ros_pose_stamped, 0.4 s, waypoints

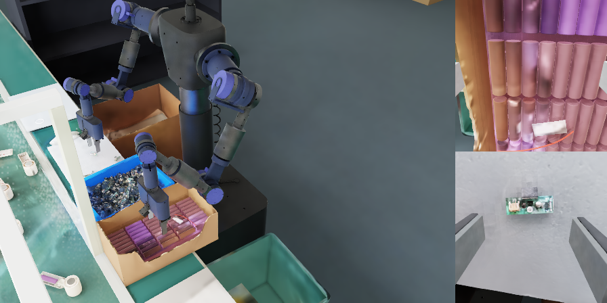R 401 -195 40, 5 0 -100, 22 -98 1, 57. L 416 489 136, 2 3 -100, 4 -100 -3, 90. Camera 822 1504 1324, -45 -64 -63, -82 58 0
right_pose: {position: {x: 0.4011, y: -0.1953, z: 0.0403}, orientation: {x: 0.994, y: 0.108, z: 0.024, w: 0.002}}
right_gripper: {position: 0.0573}
left_pose: {position: {x: 0.4164, y: 0.4888, z: 0.1364}, orientation: {x: -1.000, y: -0.018, z: -0.008, w: 0.014}}
left_gripper: {position: 0.0896}

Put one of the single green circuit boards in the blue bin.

right_pose: {position: {x: 0.4080, y: -0.1937, z: 0.0367}, orientation: {x: 0.989, y: 0.147, z: 0.020, w: 0.004}}
right_gripper: {position: 0.0563}
left_pose: {position: {x: 0.4174, y: 0.4868, z: 0.1362}, orientation: {x: -1.000, y: -0.018, z: -0.008, w: 0.014}}
